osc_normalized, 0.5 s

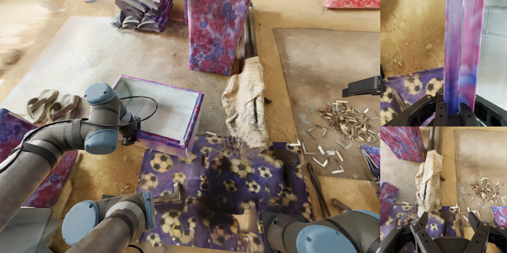R 376 -403 464, 45 -2 -89, 2 -100 3, 87. L 324 294 161, 0 0 -100, 99 -16 0, 16. Camera 77 7 802, 45 8 -89, 9 -99 -4

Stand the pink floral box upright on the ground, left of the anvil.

[0.000, 0.000, 0.000, 0.000, 0.000, 0.000, -0.99, 0.513, 0.374, 0.270, -0.002, -0.027, 0.067, 1.00]
